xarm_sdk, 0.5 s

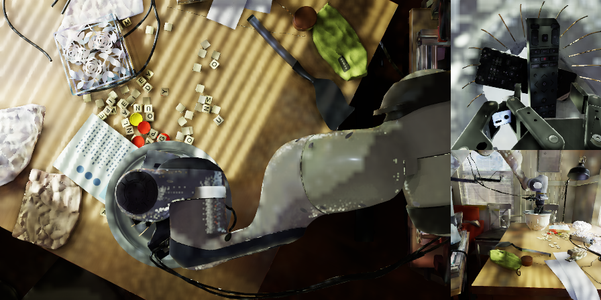R 657 157 106, -4 10 -99, 83 56 2, 66. Camera 533 94 1313, 0 -4 -100, -100 -1 0
arm.set_servo_cartesian([657.1, 156.8, 106.4, 178.9, -6.0, 124.4])
arm.set_gripper_position(637)

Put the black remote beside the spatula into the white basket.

arm.set_servo_cartesian([649.2, 154.6, 242.3, 180.0, 0.1, 124.2])
arm.set_gripper_position(850)
